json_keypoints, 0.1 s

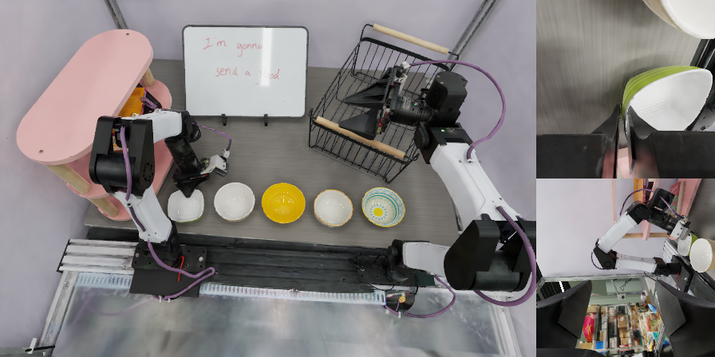R 273 -124 348, 29 95 -7, 2 -8 -100, 78. L 195 284 32, -36 -25 -90, -92 -9 39, 3. Camera -187 28 887, 46 2 -89, 6 -100 0
{"right": {"points": [237.1, -238.6, 356.0, 271.5, -120.5, 396.8, 273.5, -127.9, 299.3]}, "left": {"points": [238.3, 314.3, 140.3, 184.4, 283.2, 37.1, 205.8, 285.2, 27.9]}}

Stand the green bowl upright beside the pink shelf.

{"right": {"points": [237.2, -238.6, 356.1, 271.5, -120.5, 397.1, 273.5, -127.9, 299.4]}, "left": {"points": [242.5, 314.6, 139.5, 178.5, 282.9, 39.6, 227.0, 287.1, 20.8]}}
